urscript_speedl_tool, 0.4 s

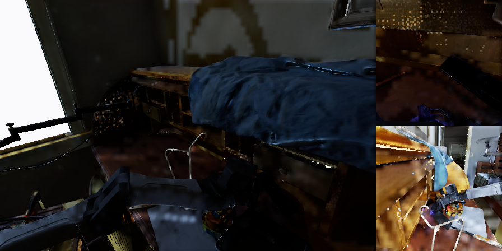R 176 506 528, 56 36 75, 79 2 -61, 68. Camera 517, -3 38 92, 100 7 0

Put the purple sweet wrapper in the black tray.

speedl(in_tool([0.001, 0.003, -0.001, 0.00, 0.01, 0.00]), a=5)
rq_move(33)
